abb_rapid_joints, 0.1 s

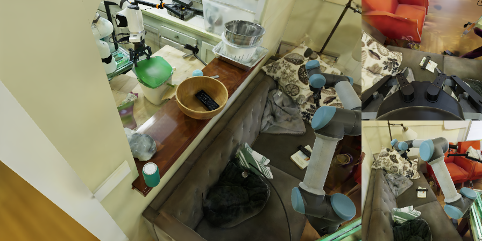R joints -217 -50 61 -91 -119 106, 585 -422 611, -41 -30 -86, -63 77 3, 74. Camera -43 844 1726, 58 -24 -78, -38 -92 0
MoveAbsJ [-216.9,-49.9,60.6,-91.1,-119.2,106.0], vmax, fine, tool0;
g_MoveTo 74.1;

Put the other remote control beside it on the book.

MoveAbsJ [-216.0,-58.7,62.3,-91.8,-116.0,97.0], vmax, fine, tool0;
g_MoveTo 74.2;
